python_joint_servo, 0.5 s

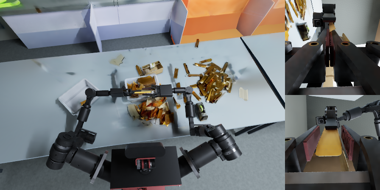R joints -73 92 119 -85 98 92 92, 478 -26 265, -1 100 1, -99 -1 -13, 38. L joints 50 94 -99 -78 -89 70 -15, 477 10 265, -1 -100 -1, -13 -1 99, 1. Camera -120 15 1313, 48 -2 -88, -5 -100 0
right.servo_j([-1.271, 1.608, 2.070, -1.480, 1.708, 1.614, 1.612])
right.gripper.move(0.038)
left.servo_j([0.871, 1.642, -1.726, -1.353, -1.553, 1.225, -0.269])
left.gripper.move(0.001)

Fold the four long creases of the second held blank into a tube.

right.servo_j([-1.272, 1.606, 2.074, -1.482, 1.714, 1.617, 1.570])
right.gripper.move(0.024)
left.servo_j([0.875, 1.642, -1.724, -1.353, -1.549, 1.225, -0.270])
left.gripper.move(0.000)
